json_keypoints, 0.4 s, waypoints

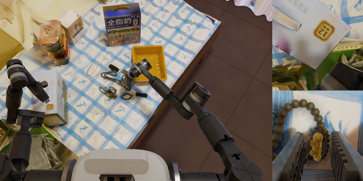R 690 11 43, 42 16 -89, 81 -50 30, 20. L 419 425 324, 0 1 -100, -70 -71 0, 80. Camera -31 -48 1345, 43 1 -90, 1 -100 0
{"right": {"points": [639.2, -8.1, 149.9, 673.8, 21.1, 37.0, 706.5, 0.8, 48.9]}, "left": {"points": [418.9, 424.6, 444.0, 384.0, 389.6, 323.8, 454.1, 460.9, 324.3]}}

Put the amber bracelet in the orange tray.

{"right": {"points": [643.4, -7.7, 140.0, 678.6, 20.9, 27.2, 710.0, 1.4, 38.8]}, "left": {"points": [418.8, 426.6, 445.0, 384.1, 391.7, 324.7, 454.1, 463.1, 325.3]}}
